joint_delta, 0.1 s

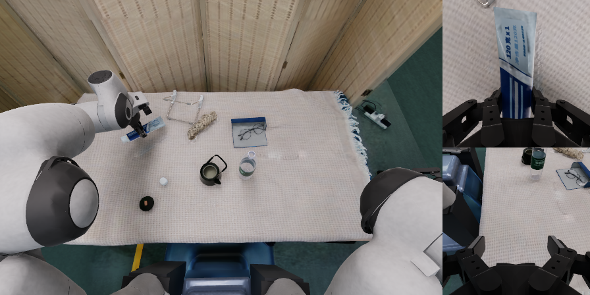R joints 2 36 -71 -106 46 69 146, 336 -566 240, 4 72 -69, 100 -6 0, 85. L joints 3 28 6 -110 -4 138 20, 617 350 87, -1 0 -100, -80 -60 1, 34. Camera 196 -23 861, 41 2 -91, 3 -100 -1

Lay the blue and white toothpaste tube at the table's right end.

R500500500500500500500501 L472456496469509488471466
